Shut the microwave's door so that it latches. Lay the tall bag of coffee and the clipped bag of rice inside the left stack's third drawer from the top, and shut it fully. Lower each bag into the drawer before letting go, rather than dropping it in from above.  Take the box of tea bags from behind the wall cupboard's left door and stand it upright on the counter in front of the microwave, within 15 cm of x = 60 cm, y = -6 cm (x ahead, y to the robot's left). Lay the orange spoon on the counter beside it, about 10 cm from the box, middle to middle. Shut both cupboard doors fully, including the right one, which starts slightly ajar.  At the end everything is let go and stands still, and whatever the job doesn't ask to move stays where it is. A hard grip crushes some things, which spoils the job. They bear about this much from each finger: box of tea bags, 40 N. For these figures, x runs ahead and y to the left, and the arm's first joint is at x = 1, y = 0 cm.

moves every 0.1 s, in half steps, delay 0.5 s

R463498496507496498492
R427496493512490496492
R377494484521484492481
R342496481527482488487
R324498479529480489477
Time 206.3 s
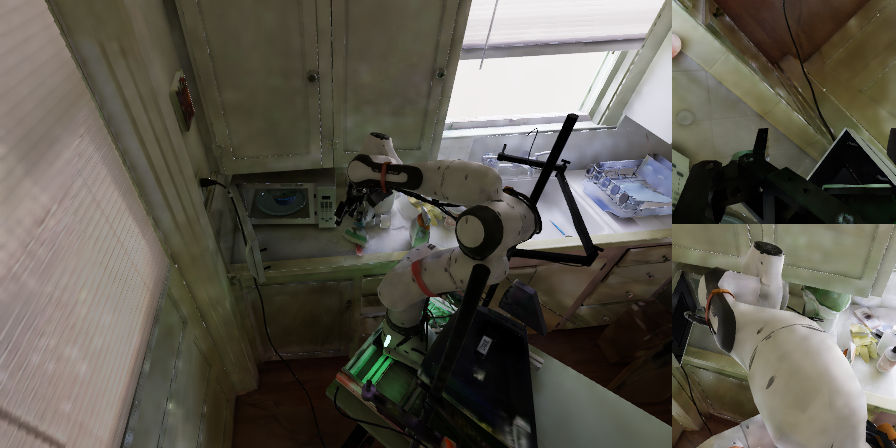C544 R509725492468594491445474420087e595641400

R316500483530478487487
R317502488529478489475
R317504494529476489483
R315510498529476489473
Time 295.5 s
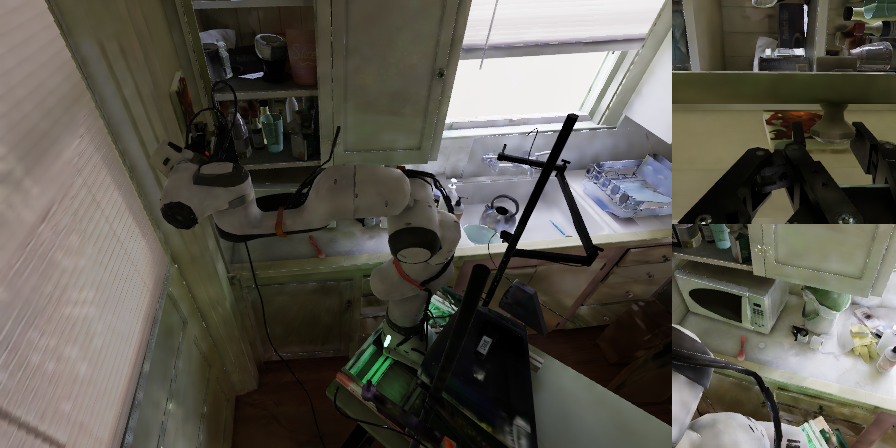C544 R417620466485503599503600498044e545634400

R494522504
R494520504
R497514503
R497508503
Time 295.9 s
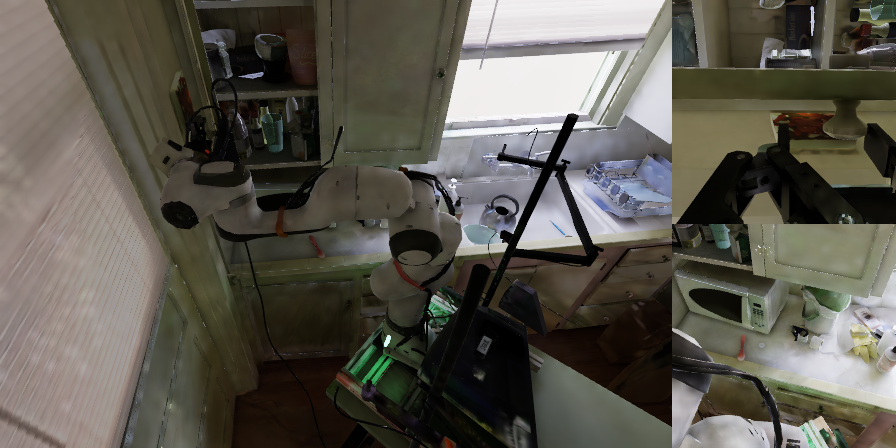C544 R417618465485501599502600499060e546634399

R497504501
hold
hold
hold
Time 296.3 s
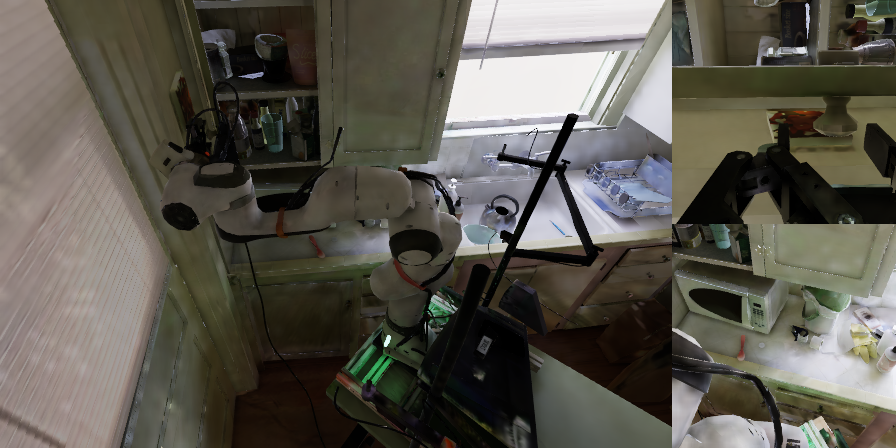C544 R416620465484502599500600498060e546634399

hold
hold
hold
hold
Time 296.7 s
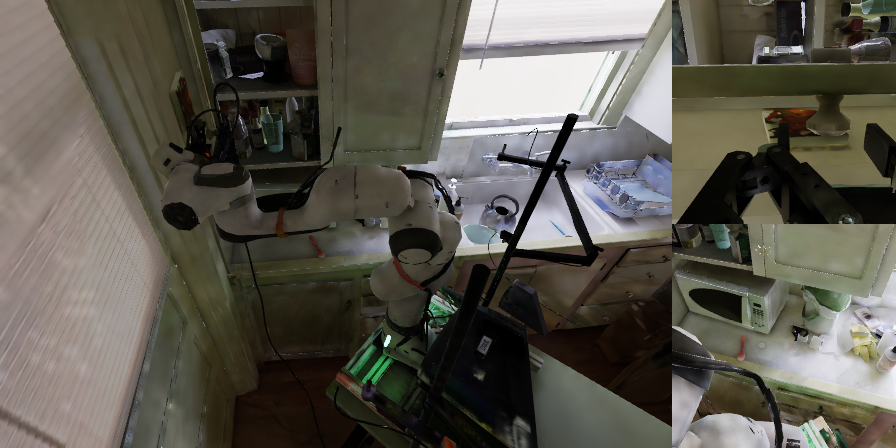C544 R416621466484503599500600497060e546634400

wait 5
R513500475501498492500
R526502452499496485500
R541506440499494478500
R554508438500496475500
R570516454502498473500
R581522472503500472500
R593532499502500469500
R599538518501500466500
R603548540499500464500
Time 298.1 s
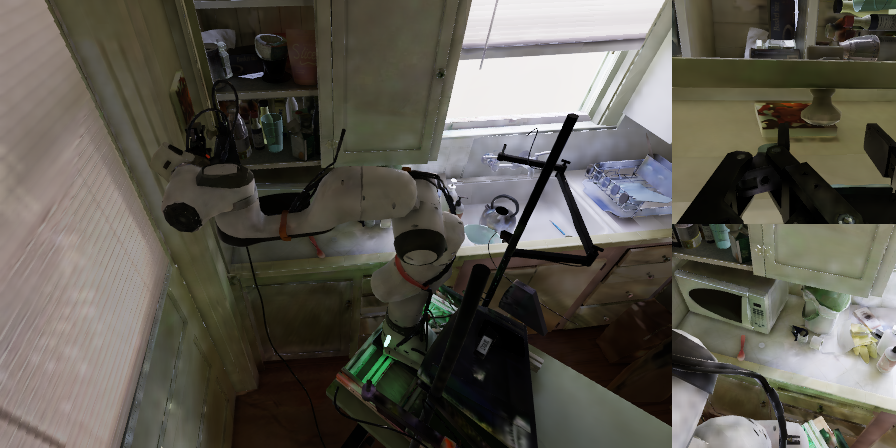C544 R417621460481508598506600493060e549634399

R604554555498500461500
R598566579495500456505
R593574596492498453505
R581584617492496449508
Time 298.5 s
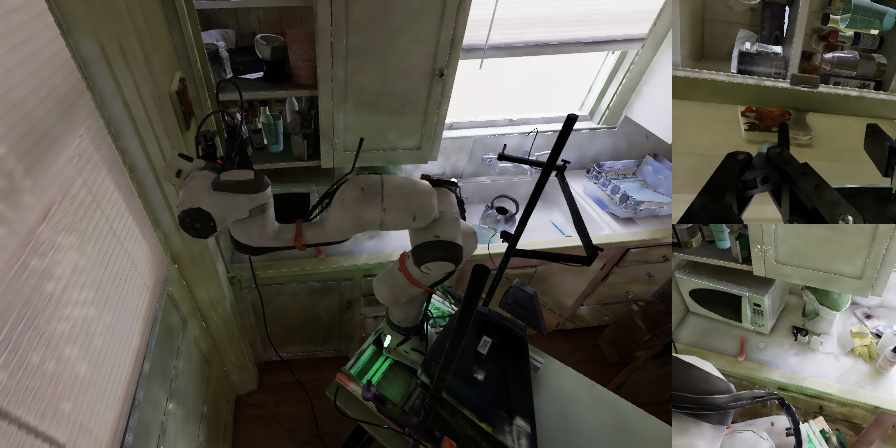C544 R427624455481513597519598491060e558635394

R570590631490494446500
R557596639489492446506
R548598640487492445500
R536596640487492445506
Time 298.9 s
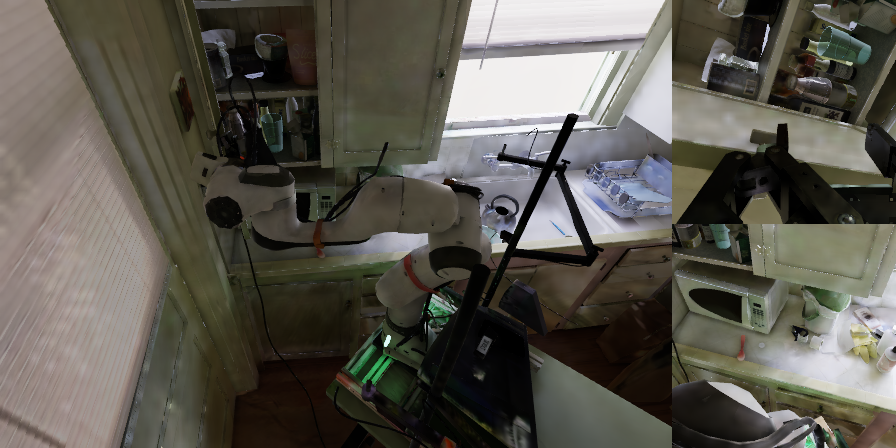C544 R440631464484520597536592487063e568636392

R522596642487490445500
R511596645488490448506
R503594651490490446500
R498594653490492446507
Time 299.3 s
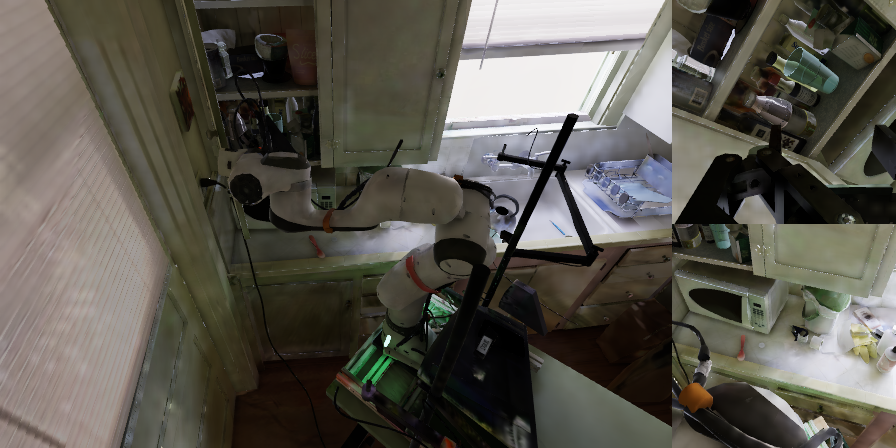C544 R449641482489528595555581483070e572635394

R491592655490492448500
R484588655490494448506
R481586658489494450500
R479588659489496450500
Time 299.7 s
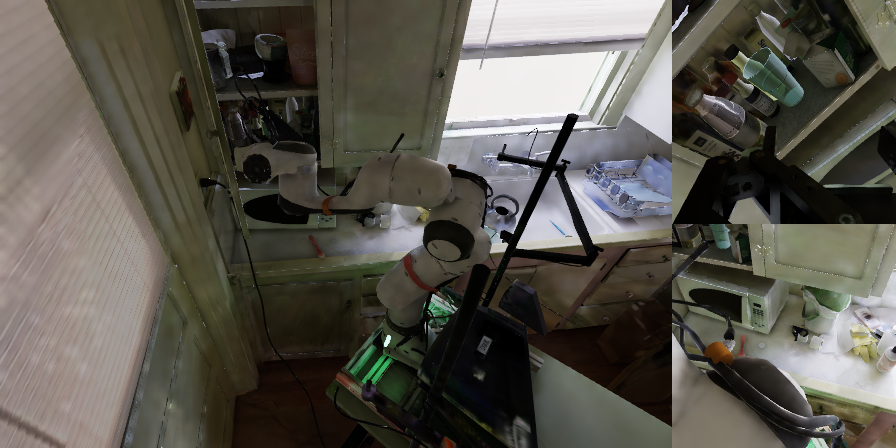C544 R455654504495539592574563477077e570633400

R478588661489498452500
R483586659488504454500
R491584655489510456500
R498572634491518463500
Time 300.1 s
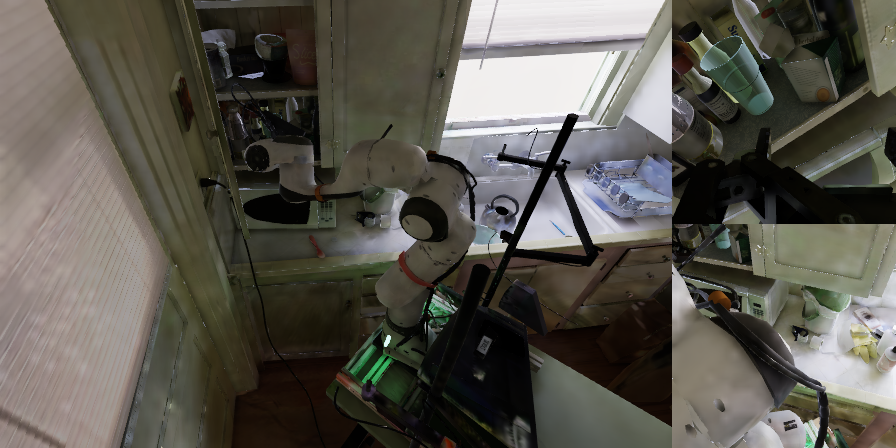C544 R458670529505546589589538475086e558631413

R500560614495522471500
R501542585496522480500
R505528563499522485500
R510518547499524489500
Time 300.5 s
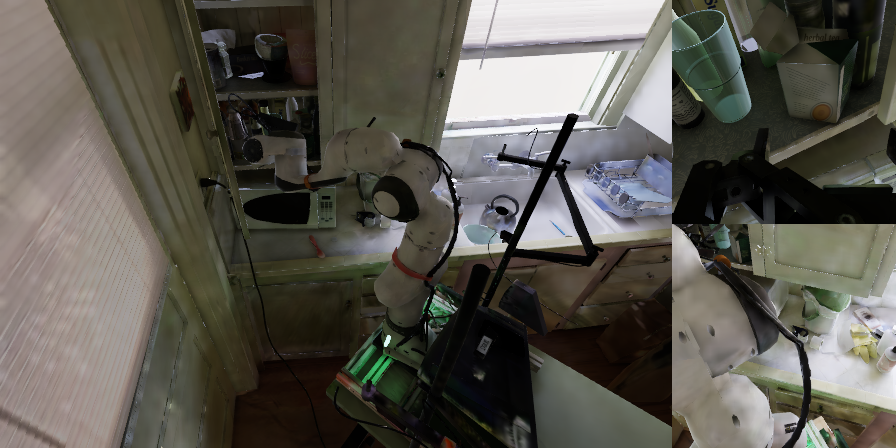C544 R459683551517550585595516472087e546632429

R515512539501526492500
R506508525502520494500
R497508514501512496500
R492506504501508496500
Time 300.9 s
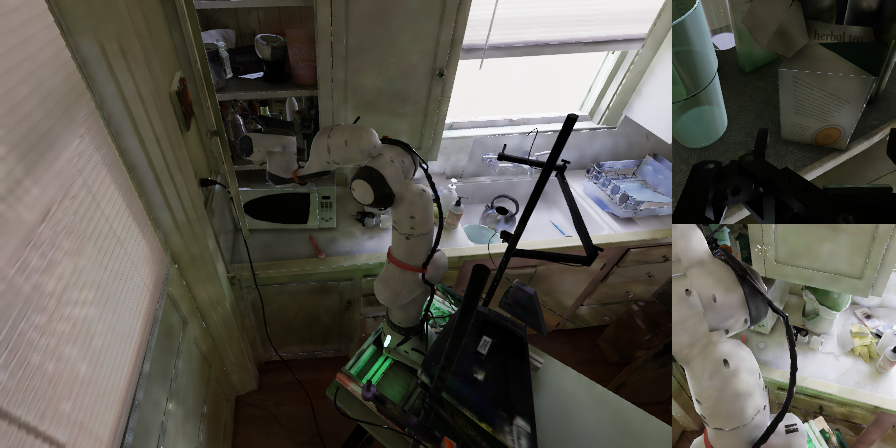C544 R461693566530551581593505463087e535637443

R495504496501504496500
R496504494
R497504495
R499504496
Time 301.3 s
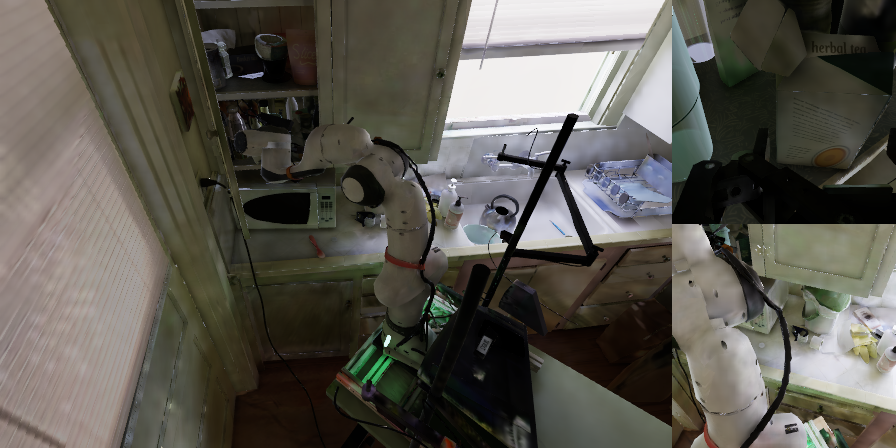C544 R463695573541550576588502452087e530642450

hold
hold
hold
R501496503
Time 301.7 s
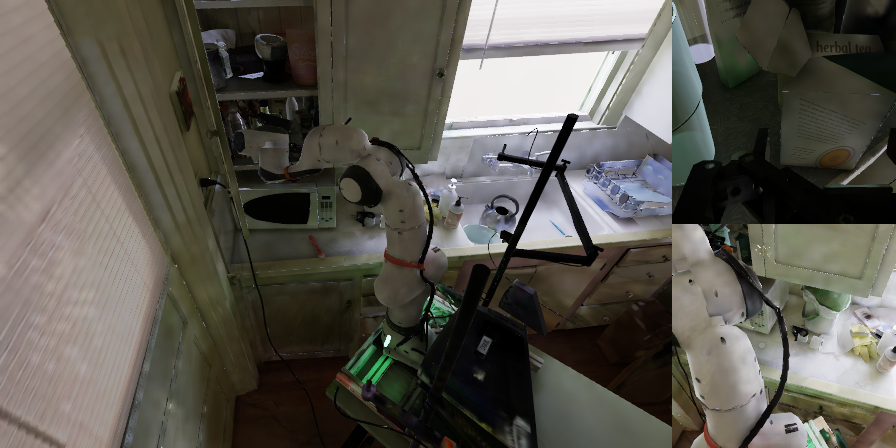C544 R463695573542550576587501450087e529643452

R499496502
hold
hold
hold
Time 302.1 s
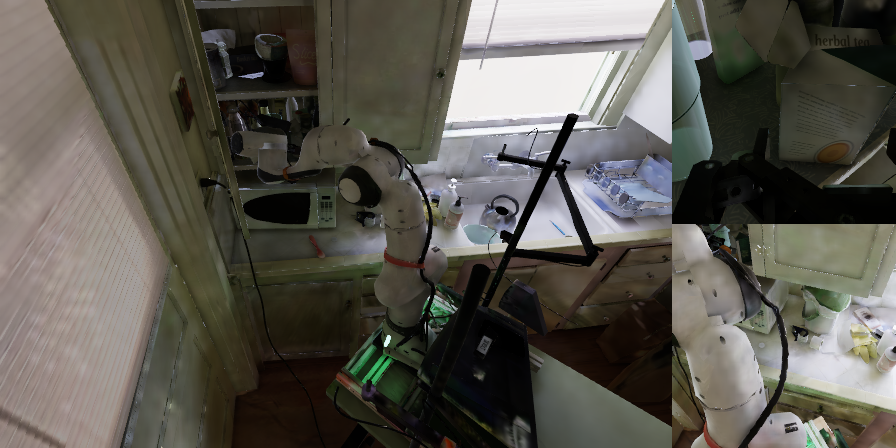C544 R463696573544550575586500450087e528644452

hold
R501502504
R501502509
R506504513
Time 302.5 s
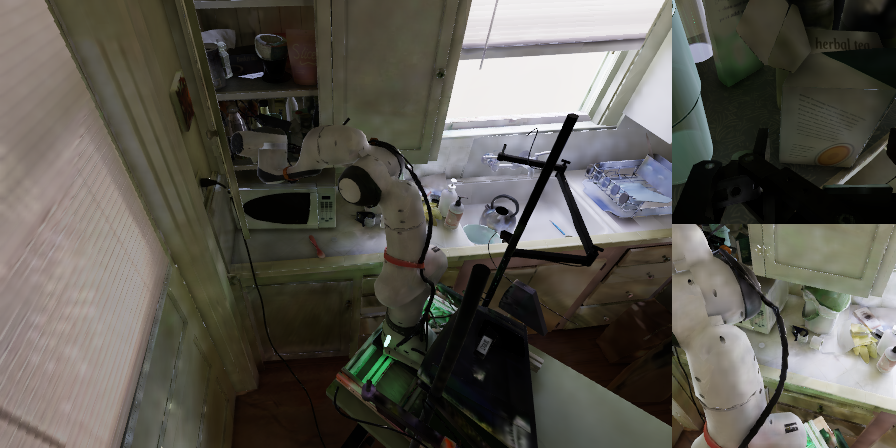C544 R463696573544549575586500450087e528644452

R509502518
R513502519
R514502521
R513502523
R513502525
R511502525
R508502526
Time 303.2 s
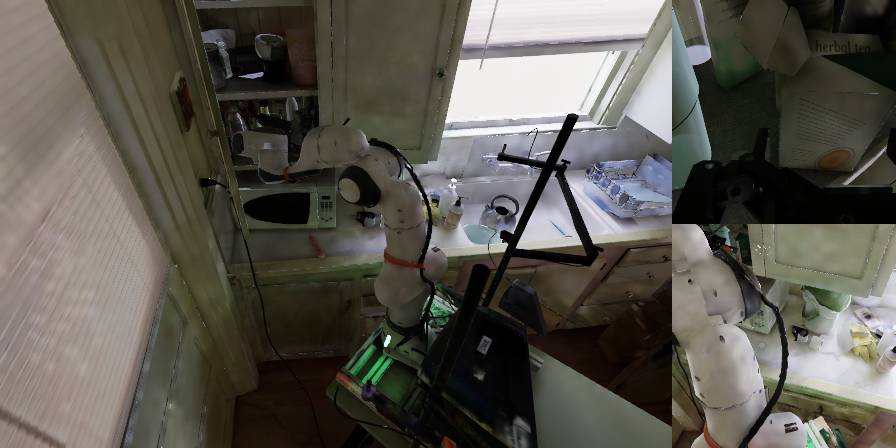C544 R463696574544549575586500449087e528644452

R508504526497494503500
R508504528497494503500
R505504523497494501500
R499504516497494501500
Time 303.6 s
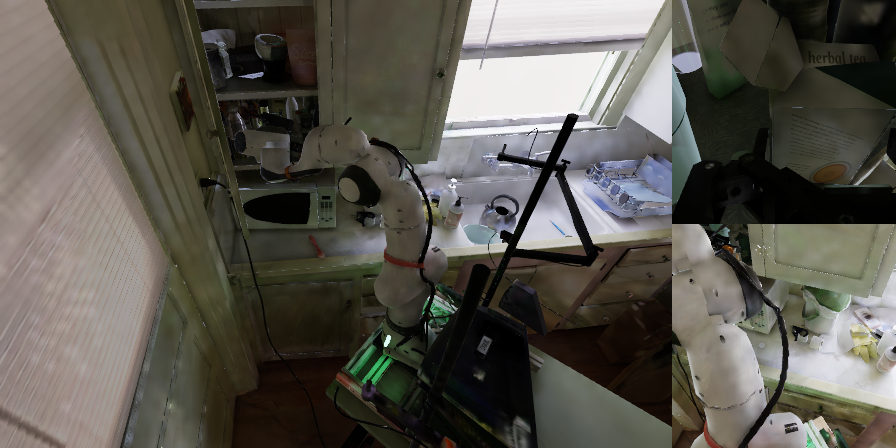C544 R467696576546548575585500448087e528644453

R494504513497492501500
R492502510497492501500
R494502511497492501500
R494502511497494501500
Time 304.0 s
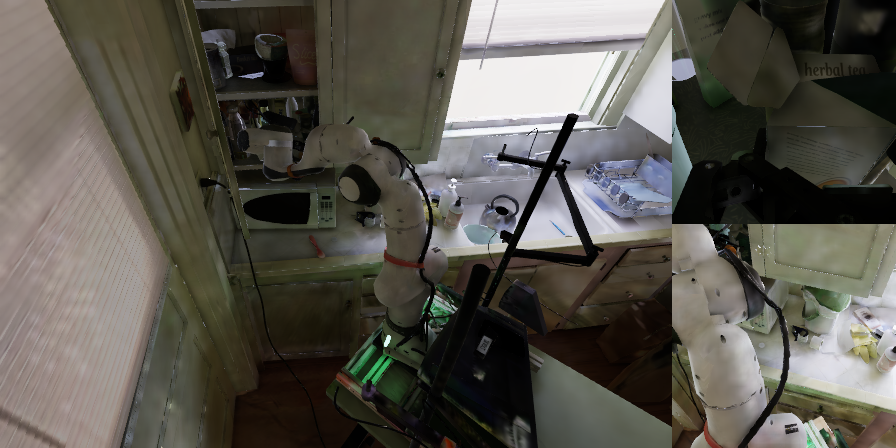C544 R469696578546548575585501447087e529644453

R497502508497494501500
R498502506
hold
hold
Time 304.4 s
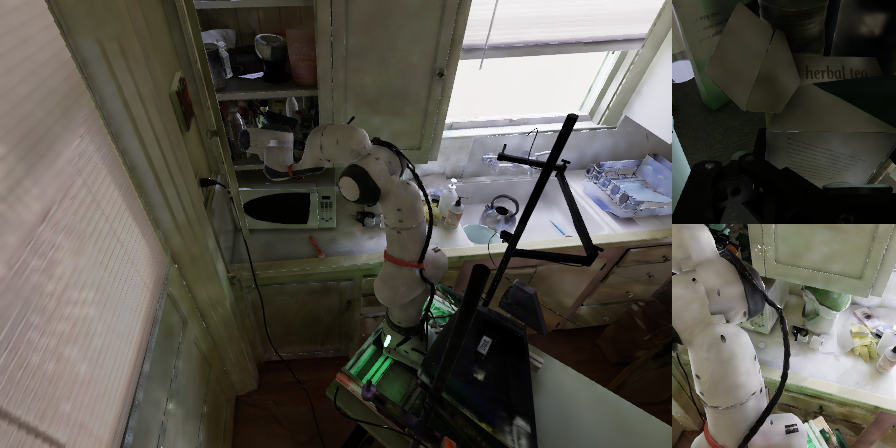C544 R469696579546548575585501447087e529644454

R499502496
R499500496
R500500494
R500502494
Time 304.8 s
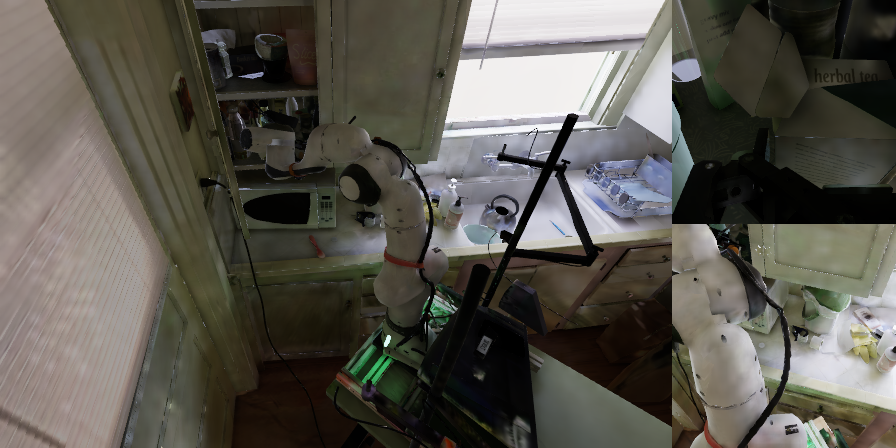C544 R469696581544549576586501449087e529644454

R500500494
R502500494
R501500496
R503500497
R503500497
R503500497
R503500497
R503500497
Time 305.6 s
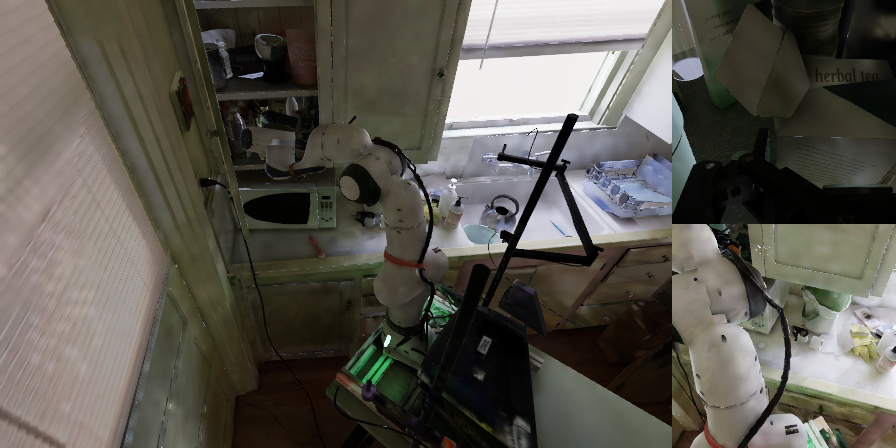C544 R468696581543549576587501450087e529644454

R503500497
R503500497
R503500497
R503500497498500499460
R503500497498500499460
R503500499501500498460
R503502499501500498460
R502502501501500498460
R502502501501500498460
R502502501501500498460
hold
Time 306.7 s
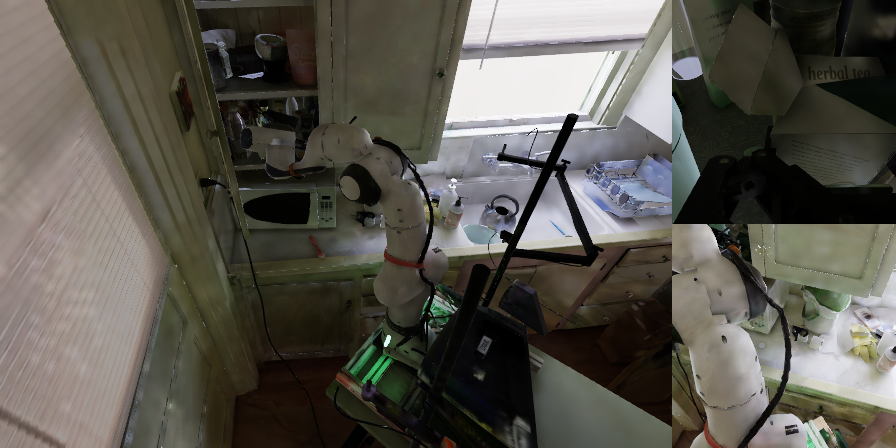C544 R468696580543549575587501450074e529644454

hold
hold
hold
hold
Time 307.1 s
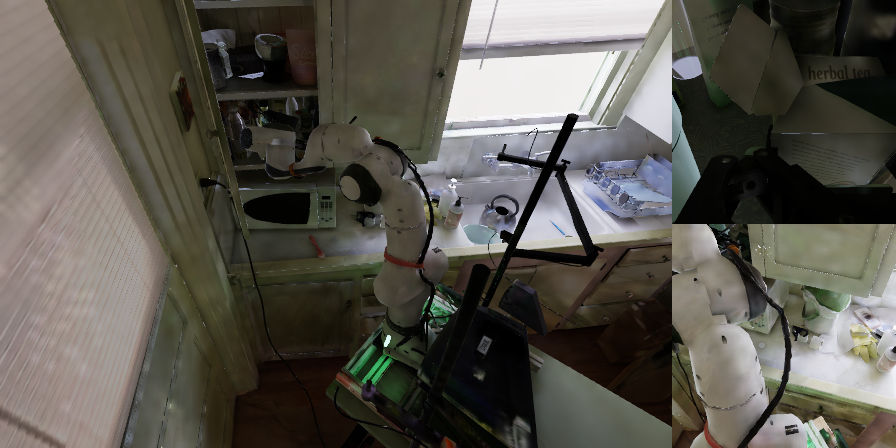C544 R468696580543549576587501450073e530644454

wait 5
R501492492
R498484480
R497476465
R493468451500498500490
R487466420499492502490
R482464395499486502490
R482476376501480504490
R483490368501474504490
R485516375500470506490
R490534385501470509490
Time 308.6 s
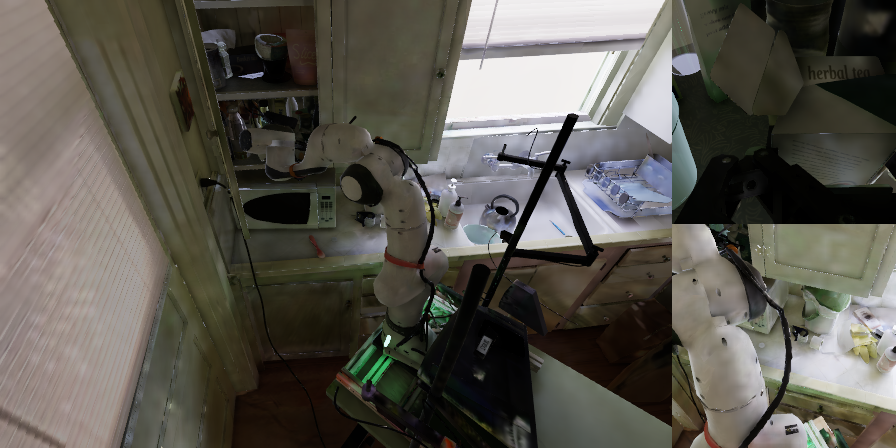C544 R468695577543549576587499451073e531642451

R490560398501468509490
R488578410503466509490
R485604419503462509490
R481622424503460509490
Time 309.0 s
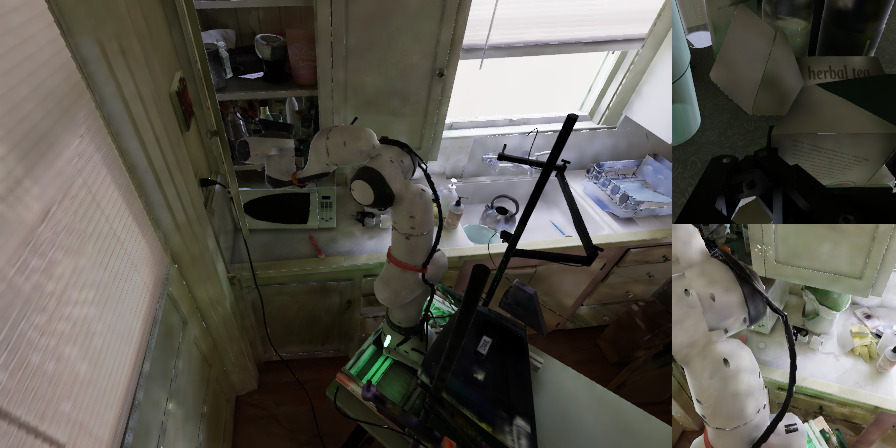C544 R465694561536548580592497460073e536637442

R481634430503460509490
R479640436503458509490
R478640444501458509490
R476644452501458511490
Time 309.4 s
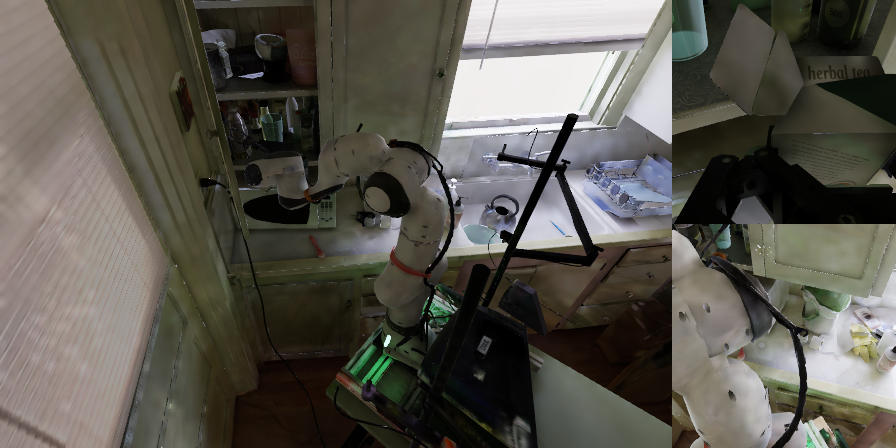C544 R463707547523550584597497475073e542633433

R475648462499460510490
R473654468497462509490
R472652476497466509490
R468650481497468509490
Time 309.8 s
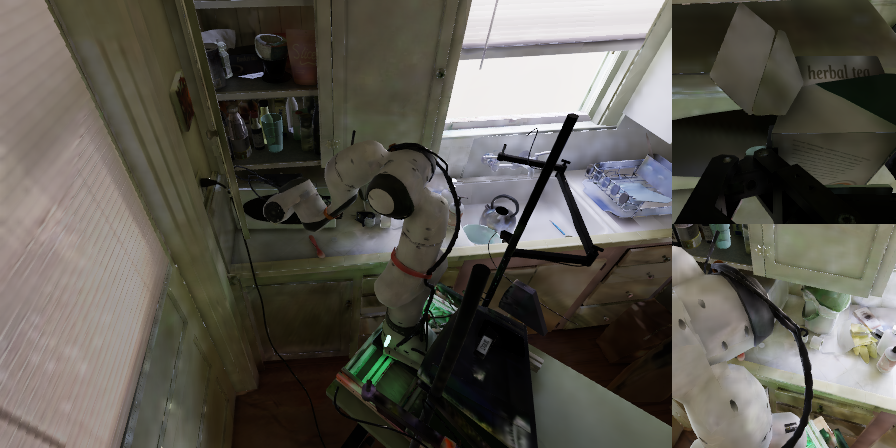C544 R463731535505549587600496497073e544632431

R468626494497478509490
R467602504501484511490
R465570516503492509490
R463548522503496509490
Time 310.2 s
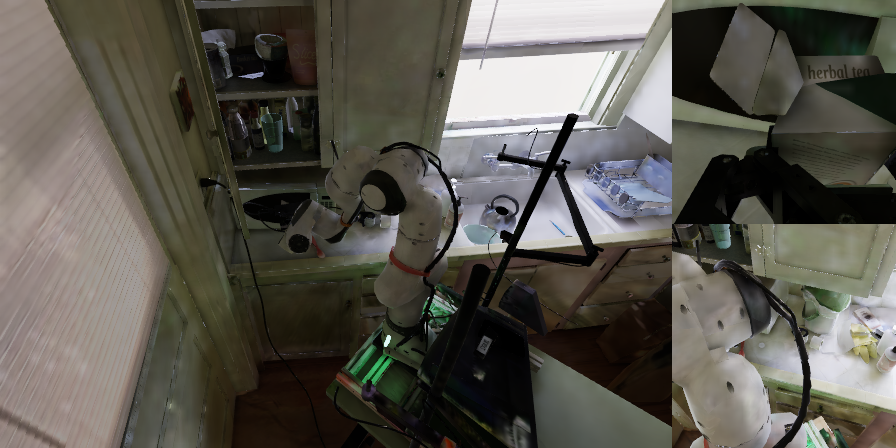C544 R464756526485549586598496519073e539635437

R461532527505500510490
R458522530505500510490
R458516530505500510490
R459512529505500510490
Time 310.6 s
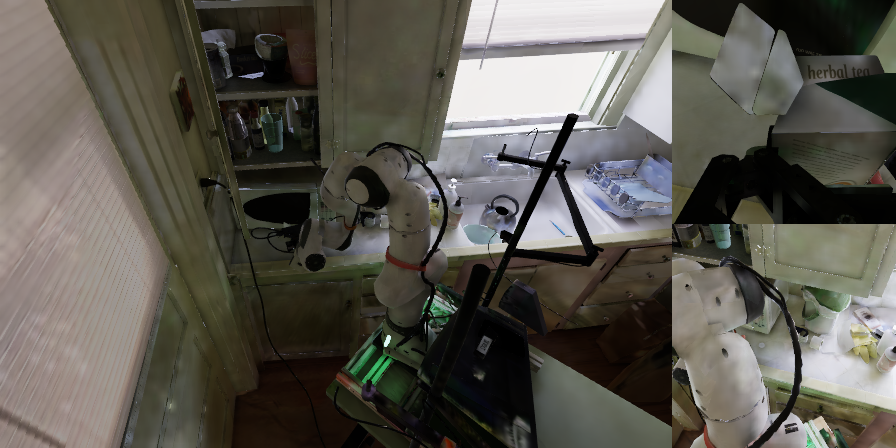C544 R465776521475552582595497531073e532640447

R459504529505502510490
R462504525504502508490
R463504523504502508490
R463504523502500507490
